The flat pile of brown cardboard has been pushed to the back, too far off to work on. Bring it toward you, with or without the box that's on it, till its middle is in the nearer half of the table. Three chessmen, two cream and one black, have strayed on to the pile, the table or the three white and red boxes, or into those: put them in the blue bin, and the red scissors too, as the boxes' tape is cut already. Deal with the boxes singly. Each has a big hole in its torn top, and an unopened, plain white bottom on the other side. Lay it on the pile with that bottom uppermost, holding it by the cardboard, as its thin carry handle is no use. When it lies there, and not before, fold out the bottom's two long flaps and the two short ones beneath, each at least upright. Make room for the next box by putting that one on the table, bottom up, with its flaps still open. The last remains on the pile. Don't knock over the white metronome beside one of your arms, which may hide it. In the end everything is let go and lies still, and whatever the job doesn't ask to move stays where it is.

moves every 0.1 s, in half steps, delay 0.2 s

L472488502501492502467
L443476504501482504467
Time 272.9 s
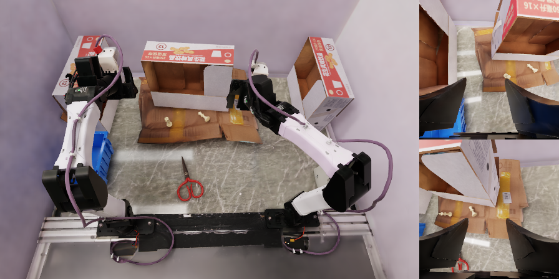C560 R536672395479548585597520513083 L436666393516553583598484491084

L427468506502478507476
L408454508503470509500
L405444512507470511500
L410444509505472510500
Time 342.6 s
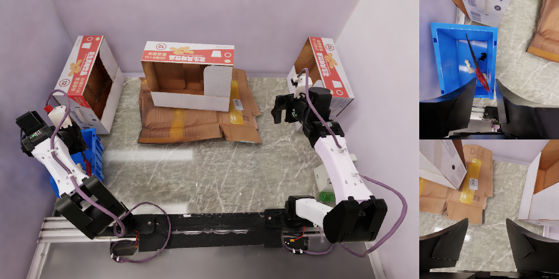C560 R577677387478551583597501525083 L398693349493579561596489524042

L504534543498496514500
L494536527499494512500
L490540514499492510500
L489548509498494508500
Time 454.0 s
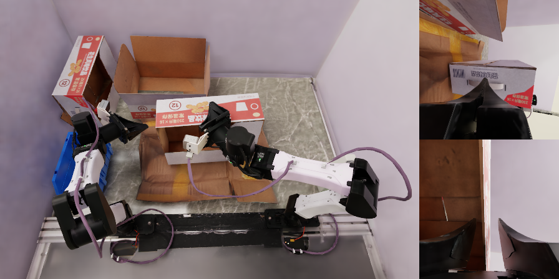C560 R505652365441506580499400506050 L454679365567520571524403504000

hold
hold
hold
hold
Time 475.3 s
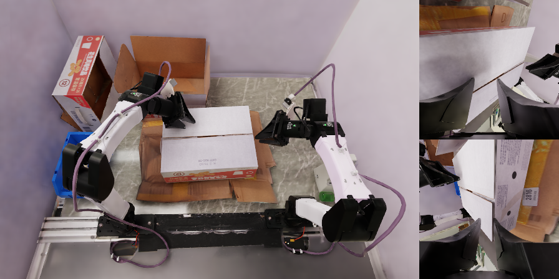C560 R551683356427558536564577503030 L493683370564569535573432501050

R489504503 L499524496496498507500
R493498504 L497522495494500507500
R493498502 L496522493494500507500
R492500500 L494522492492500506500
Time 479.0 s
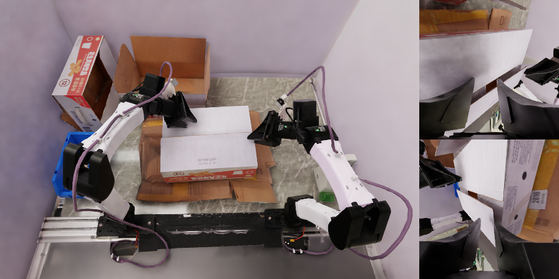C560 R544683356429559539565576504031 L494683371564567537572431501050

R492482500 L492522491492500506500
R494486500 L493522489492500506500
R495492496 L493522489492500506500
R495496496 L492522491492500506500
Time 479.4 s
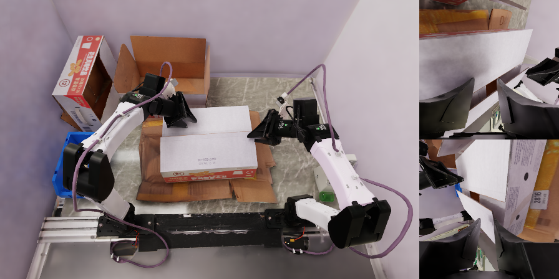C560 R544681357428558538564576504031 L494683371564567537572431501050

R497498497 L492522491492500506500
L493522489492500506500
L493522489492500506500
L493522489492500506500
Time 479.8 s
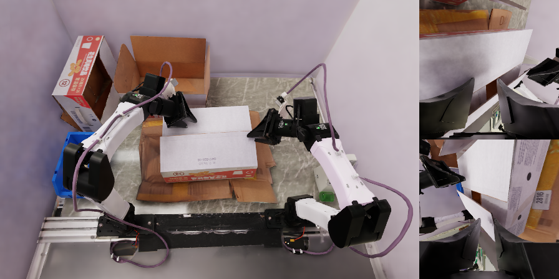C560 R543680356427557538563577504031 L494683371564567537572431501050

L492522491492500506500
R504510499502504513510 L492522491492500506500
R506520500504508528510 L493522489492500506500
R492524500504508543518 L493522489492500506500
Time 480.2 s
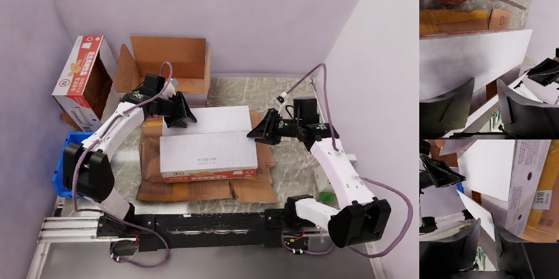C560 R543680356427557537563578504032 L494683371564567537572431501050

R480520503502508549511 L493522489492500506500
R479480506507506533508 L492522491492500506500
R488454507509508517500 L492522491492500506500
R496430499509508505534 L492520491492500506500
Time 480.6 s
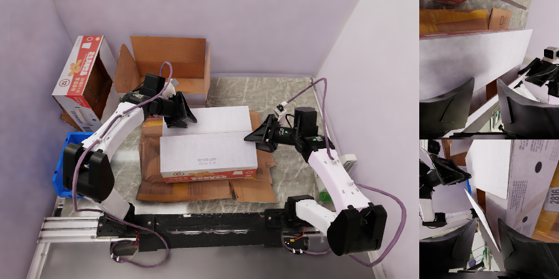C560 R541684354417543536547588501049 L494683371564567537572431501050

R499416489510508501534 L492520491492500506500
R499408475505508504524 L492520491492500506500
R497414460498510508500 L492522491492500506500
R499424439494510507500 L491522489492500506500
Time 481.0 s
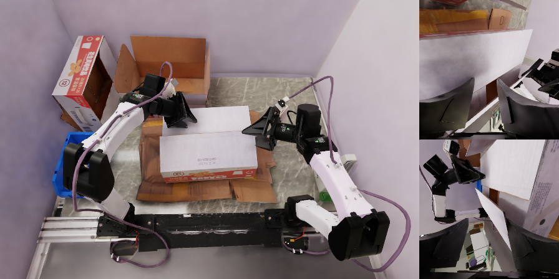C560 R538673353414535537540591506083 L494683371564567537572431500050

R503432426495510503500 L491522489491500508500
R509456436494510498500 L490522491491500508500
R511482455493514496500 L491522489491500508500
R513506477489516495500 L490522491491500508500
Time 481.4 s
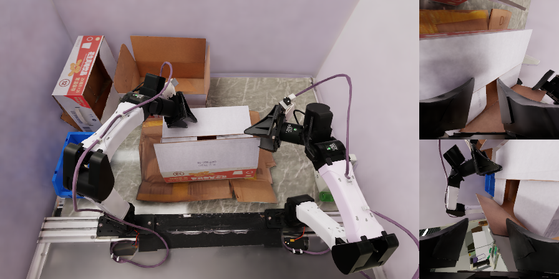C560 R536658343412530536535593509083 L494683371564567537572431500050

R511516491490516493500 L490522491491500508500
R511516497492516493500 L490522491491500508500
R510514501494516492500 L490522491491500508500
R513512500496516493500 L490522491491500508500
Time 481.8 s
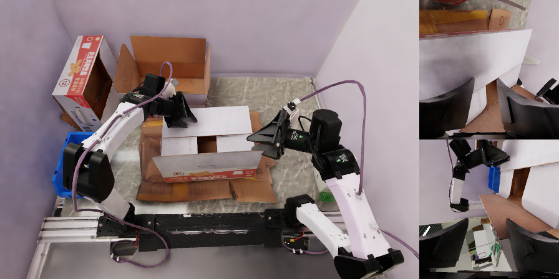C560 R537654335411529536534594508083 L494683371564567537572431500050

R513512500498516493500 L490522491491500508500
R513510500500514494500 L490522491491500508500
R512510503500514494500 L490522491491500508500
R510512509500514494500 L490522491491500508500
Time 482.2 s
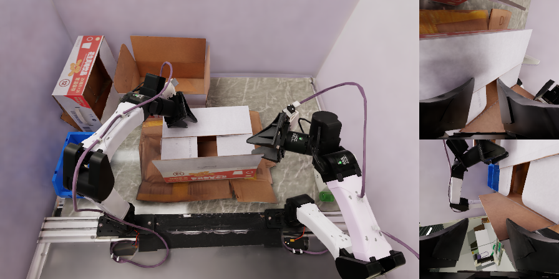C560 R537655333411530535534594506083 L494683371564567537572431500050

R511512514500514494500 L490522491491500508500
R509514517500516492500 L490522491491500508500
R509514517500516492500 L490522491491500508500
R509512517500516492500 L490522491491500508500
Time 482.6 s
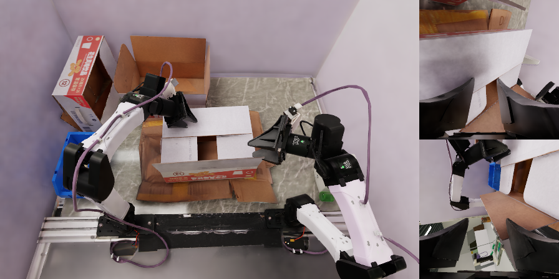C560 R537654331411530535534594507083 L494683371564567537572431500050

R509510517500514494500 L490522491491500508500
R508508515501510496500 L490522491491500508500
R505504512501506498500 L490522491491500508500
R504502507 L490522491491500508500
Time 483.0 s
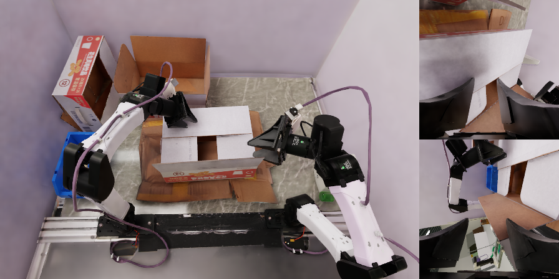C560 R538655332413532539537593505083 L494683371564567537572431500050

R501500504 L490522491491500508500
R501500502 L490522491491500508500
L490522491491500508500
R510472524 L485484487491500508500
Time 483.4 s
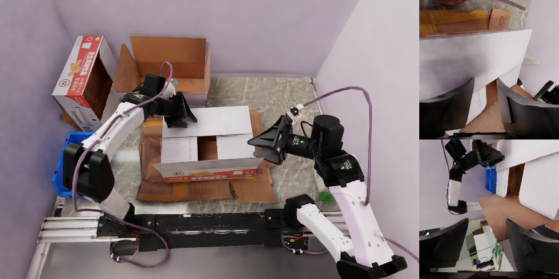C560 R538656333414533540537593504083 L494683371564567537572431500050

R516446544 L480448484491500508500
R503444526501488496467 L452452478497496497481
R483464493503472490467 L428458475506492485481
R475492459501466490476 L428460477513492477485
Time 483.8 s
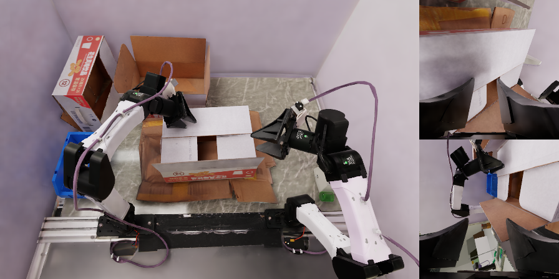C560 R541650338417532545537593502079 L493683370561571535575433504048

R470500439501462488500 L423454479522494467500
R470500433503462488500 L431454486529496465500
R465502433503462488500 L435460487532500462500
R465504433504464487500 L429462487534498464500
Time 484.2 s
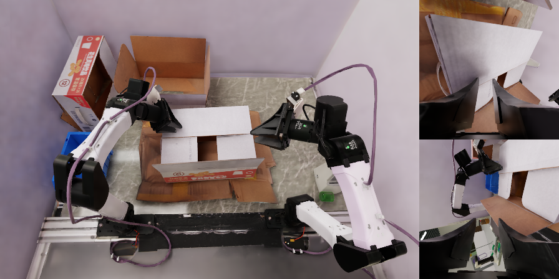C560 R538647336414537535541591507050 L481685366561569538571431512031

R468510440503468484500 L426468489535500465500
R471510450503470484500 L429470487534500468500
R466510444503468482500 L454470493530504477500
R464510437506464481500 L484456497528508483500
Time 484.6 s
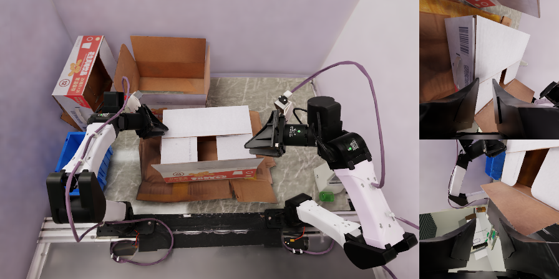C560 R532646325410540519543589516050 L469687364568556548558420512030

R473508450546454478500 L506438502531514488500
R487510473585446481500 L508440502528512490500
R501510498619440485500 L508442500526510491500
R503512505636434486500 L506444500524510490500
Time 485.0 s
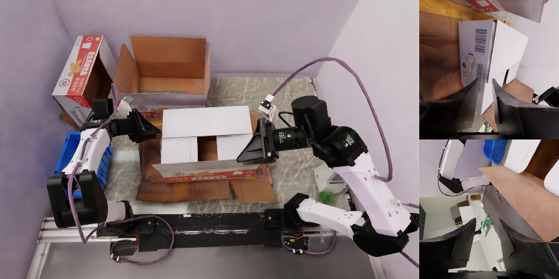C560 R526646316412547504545583532050 L464689363569552550555417512030

R505508506645428489500 L506450500521508492500
R504508507650426488500 L504462501514506494500
R505508512651426488500 L499476504507504496500
R505502512653424489500 L498484506
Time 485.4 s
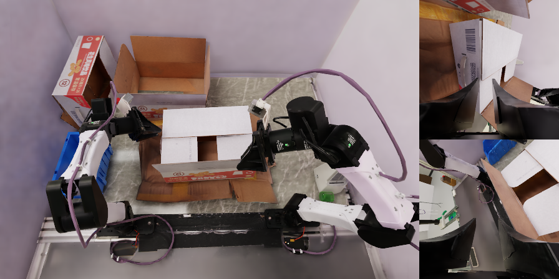C560 R526647316413549505530546583050 L465685363572547552553415503030

R505522520614446494500 L496488505
R504546530576466497500 L499494504
R502566536540484497500
R495562532523492499500 L500506500
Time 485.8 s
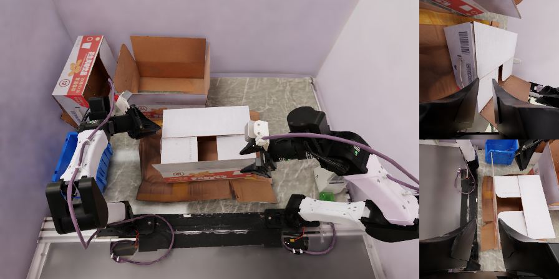C560 R526648316413550506499487599050 L465681363573543552551414499030

R489544524515492505500 L498508499
R485524510510490507500 L500508500
R488516507508490509500 L500506500
R486512504506490508500 L500504500
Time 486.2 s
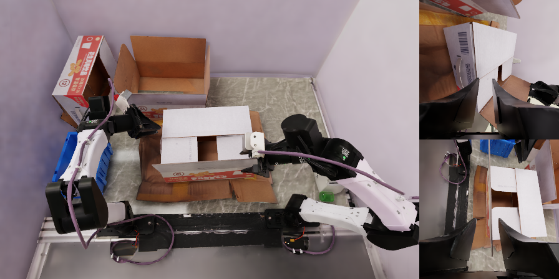C560 R528658321416553510497477597050 L465681363573543552551414499030

R489518503504490507500
R489522501503490505500
R489520501503490505500
R490518499505490506500
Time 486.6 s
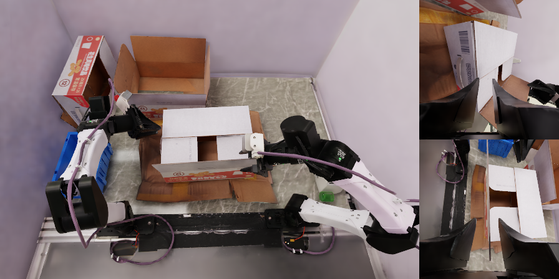C560 R528661322415551511497475597050 L465682363574544552551414500030

R489518501505492506500
R490514499503492505500
R490506497503492505500
R488502497503492505500
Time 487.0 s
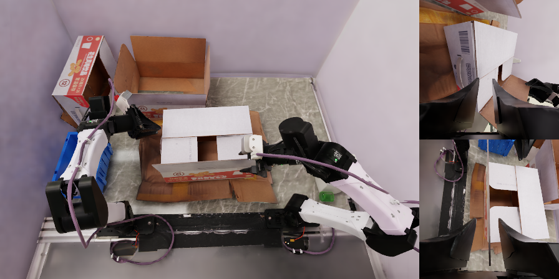C560 R528664323415551510497475597050 L465682363574544552551414500030

R489504495503492505460
R489504495503492505460
R491504495501492504460
R493504496501492504488
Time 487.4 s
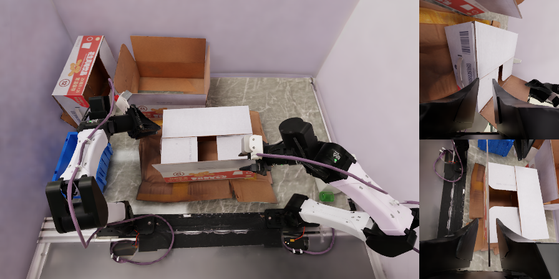C560 R528664323414551511497474597026 L464682363573544552552414500030

R495500496501494502495
R495500496
R494498498
R496500499
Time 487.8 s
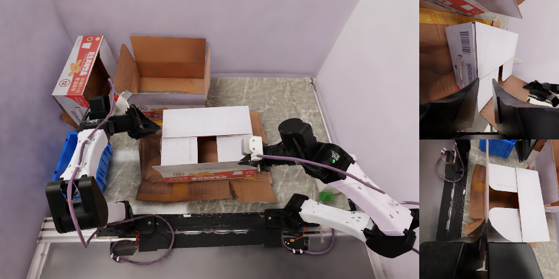C560 R527664323414550509495474596002 L464682363573544552552414501030

hold
hold
hold
hold
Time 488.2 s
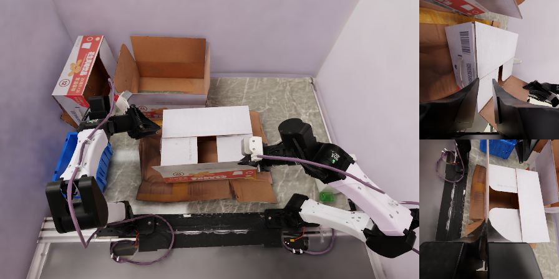C560 R527664323413549509494473596002 L464682363573544552552414501030

hold
L504508501
L508516502
L510520503502500499500
L512526501
L515532498
L518532497
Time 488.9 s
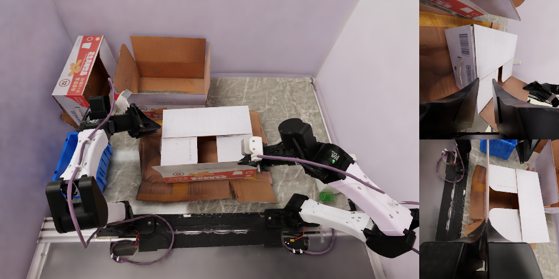C560 R527664323413549508494473596002 L465682364573543553551414499030

L518530497
L513528498
L507524496
L505520497
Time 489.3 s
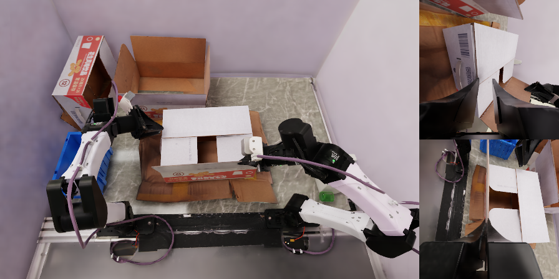C560 R527664323413549508494473596002 L467684364573543553551414499030

L504520495
L504522493
L505522491
L504518493
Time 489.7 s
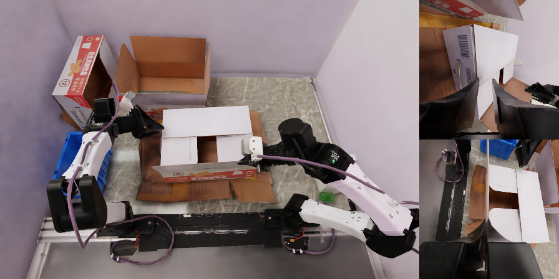C560 R527664323413549508494473596002 L467684365573542554551414499030

L503510497
hold
hold
hold
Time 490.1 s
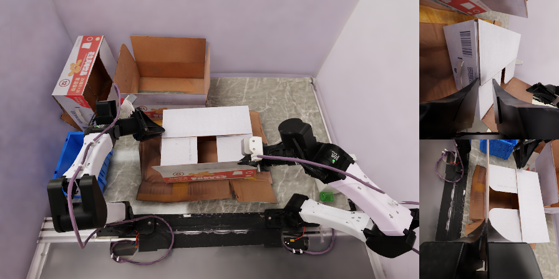C560 R527664323413549508494473596002 L468687364573543553551414500030

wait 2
L504506499
L510510501
L514514502
L516514503
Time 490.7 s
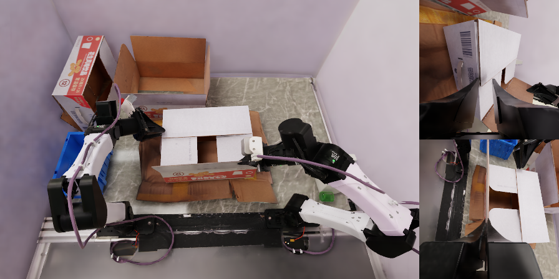C560 R527664323413549508494473596002 L468687364573543553551414500030

L514514502
L513514500
L514508496
L516502494
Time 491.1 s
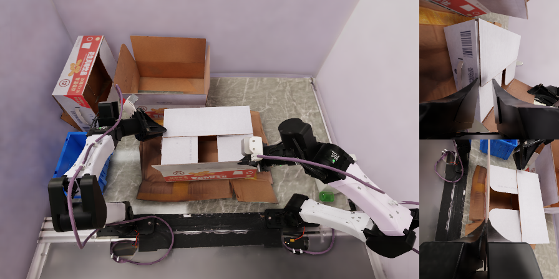C560 R527664323413549509494473596002 L469688365573542554551414499030

L517496492
L519490491
L519482491
L520472489496504499500
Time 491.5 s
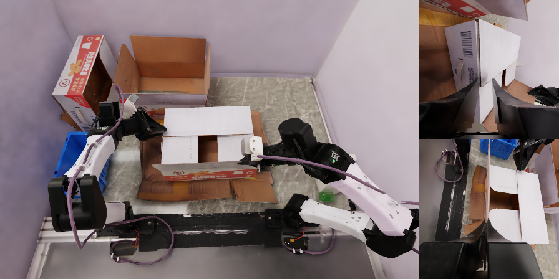C560 R527664323413549509494473596002 L469688365572542555551414499030

L520464487494506498500
L520456487497506497500
L520456487497508495500
L519460487500508494500
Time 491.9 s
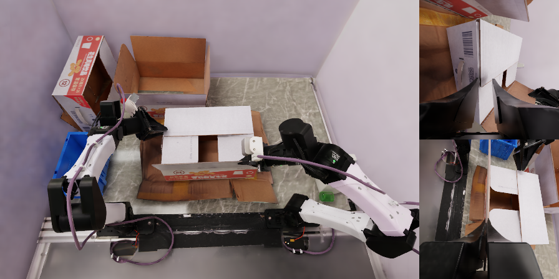C560 R527664323413549509494473596002 L470687366570545555553415501030

L514464489502506494500
L509466492504506495500
L509466492504506495500
L509466492504506495500
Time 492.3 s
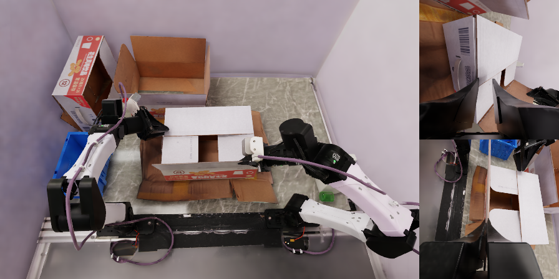C560 R527664323413549509494473596002 L471686365571546554553415502030

L508466494504506495500
L507472496506504495500
L507480496505504497500
L505492497
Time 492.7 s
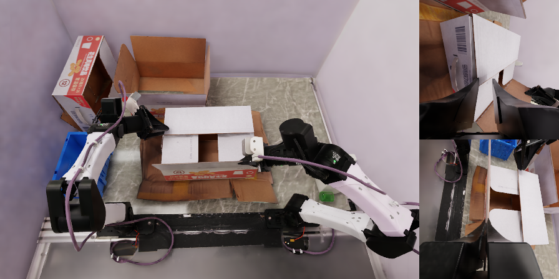C560 R527664323413549509494473596002 L471684364572545553552415502030

hold
hold
L499502504
L497502503
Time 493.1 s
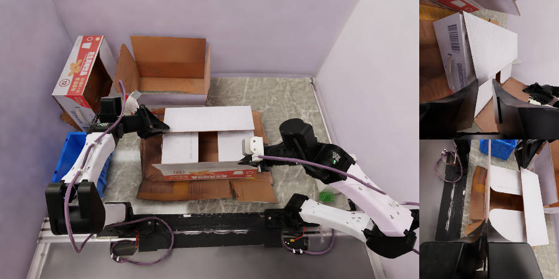C560 R527664323413549509494473596002 L472682363573544552551414500030

L497502503
L497502503
L497502503
L497502503
L497502503
L497502503
L500512508503498484510
L500522515507496469510
L515524513507496456518
L526524510502496451511
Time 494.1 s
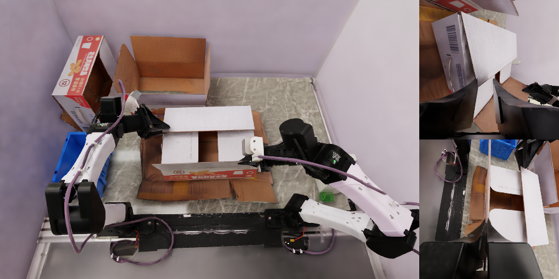C560 R527664323413549509494473596002 L473681364575541553549413498036

L521484514504492464508
L508458517506486481500
L499438516506482493500
L494430515506478500500
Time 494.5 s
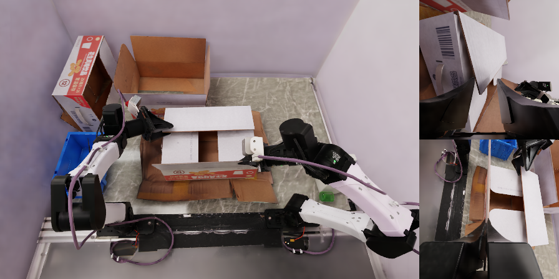C560 R527664323413549509494473596002 L475682365580524555531405497050

L491414531507474498533
L493408539504470495533
L493412558501470490524
L491416572500468487500
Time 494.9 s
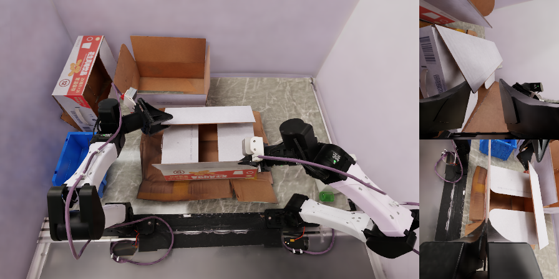C560 R527664323413549509494473596002 L476670367577518561528404493070

L490432585499472489500
L488456590498476493500
L485474585497480497500
L488490563498484499500
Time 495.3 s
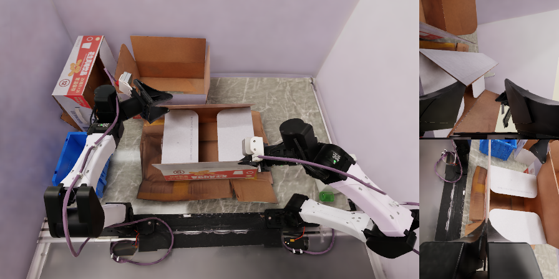C560 R527664323413549509494473596002 L476657376572513568524403493083

L489494553498486499500
L488500549498488501500
L490502549499488502500
L488504547499488502500
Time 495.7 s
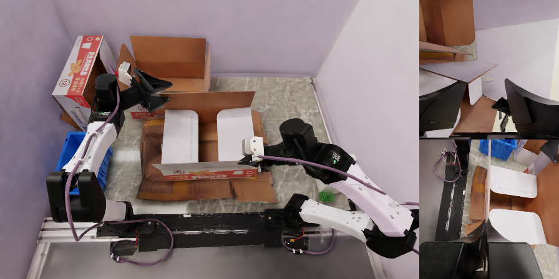C560 R527664323413549509494472596002 L475654384571513570523403495083

L489508538498488501500
L489506536499488502500
L489506536499488502500
L489508538499488502500
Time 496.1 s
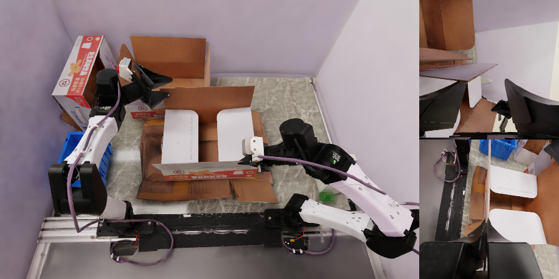C560 R527664323413549509494472596002 L475653388570513570523403495083

L489508538499490502500
L488508532499490502500
L490508526499490502500
L490508520499490502500
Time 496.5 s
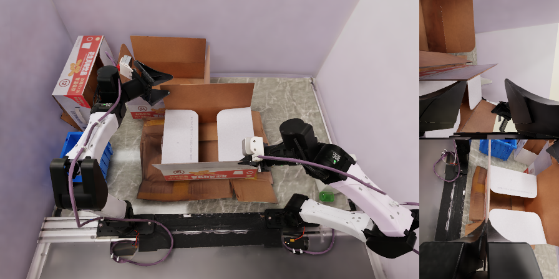C560 R527664323413549509494472596002 L475653391570513570523403496083

L488506519501490502500
L488506519501490502500
L490506520501490502500
L491506518501490502500
L492504514502492501500
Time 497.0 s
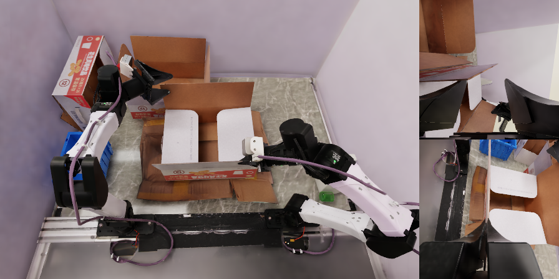C560 R527664323413549509494472596002 L475653392570513570523403496083

L493502508502494501500
L497500503
hold
L501504498
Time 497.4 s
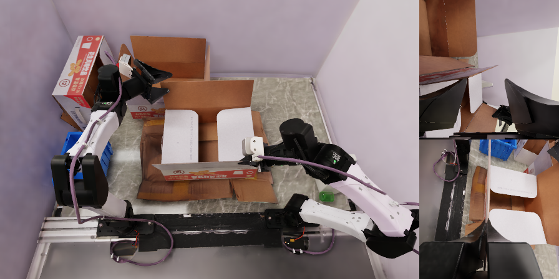C560 R527664323413549509494472596002 L474654394567513573524403496083

L501504496
L501504496
L501504496
L501504496
L501504498
L501504498
L501504498
L487480467
L475456436498500501500
L485464429499498518500
L499480433502498536500
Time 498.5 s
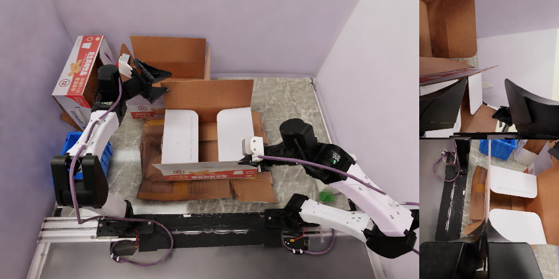C560 R527664323413549509494472596002 L473653393566513573524403496083

L520514452502498551500
L527536471500496558500
L531544474498494562500
L522536473502492565500
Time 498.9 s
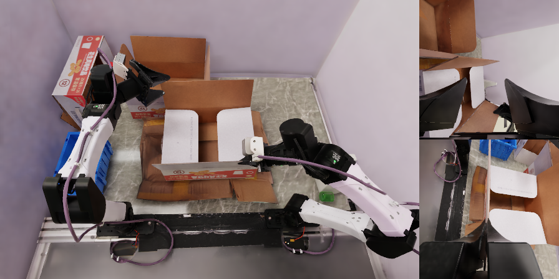C560 R527664323413549509494472596002 L474649385563520575536407495083

L518526474507490567500
L514520475509490567500
L511520476509490567500
L507520477509488567500
